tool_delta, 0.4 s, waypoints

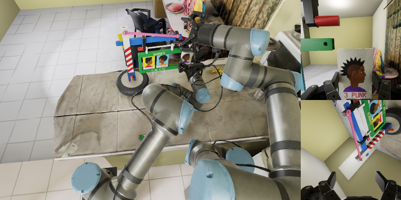R 103 434 633, -69 31 65, -30 69 -66, 87. L 207 769 832, -17 -1 99, 98 2 17, 74. Camera 945, -2 83 56, 100 3 0

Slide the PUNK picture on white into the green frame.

R500500500 L503487501500501500460
